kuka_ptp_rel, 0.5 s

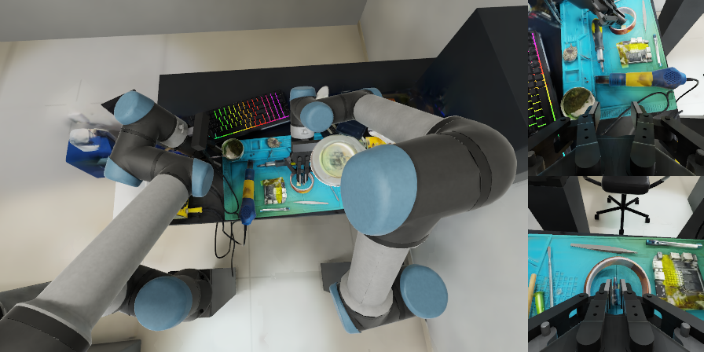R joints -169 -61 104 -90 -84 184, 359 -78 34, -69 -2 -72, -6 100 3, 11. L joints -200 -97 130 -131 -116 73, 392 198 176, -4 -46 -89, -100 8 0, 40. Camera 75 56 898, 32 0 -95, -5 -100 -2

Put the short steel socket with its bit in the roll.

R: PTP_REL {A1 -0.15, A2 -1.10, A3 -7.46, A4 8.35, A5 -0.30, A6 -0.44}
R: GRIP(25.7)
